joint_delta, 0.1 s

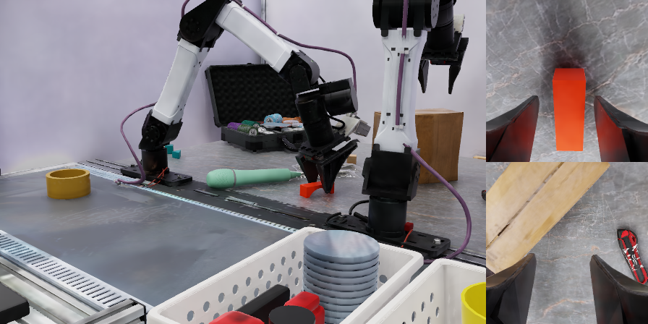R joints 12 92 95 -58 1 0, 371 -227 234, 55 12 -82, 20 -98 0, 49. L joints -71 115 79 -39 -19 -47, 165 -66 25, 38 -12 -92, -34 -94 -2, 50. Camera -809 -694 339, 73 64 -23, 66 -75 0

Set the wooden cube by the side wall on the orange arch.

R500500500500500500501 L495450564394501497499
